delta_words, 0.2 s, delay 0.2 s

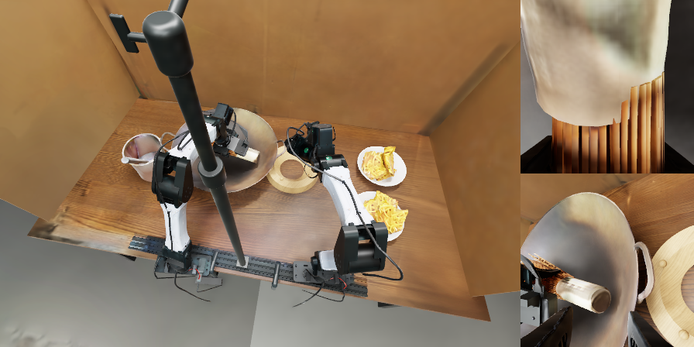R 108 720 553, -45 56 70, 77 64 -2, 34. L -137 843 632, 9 93 35, -33 36 -87, 54. Camera 984, 0 86 51, 100 0 0

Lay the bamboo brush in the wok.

R tipaway 0 open 1 L left 3 down 18 near 2 tipnear 3 tipright 1 close 40
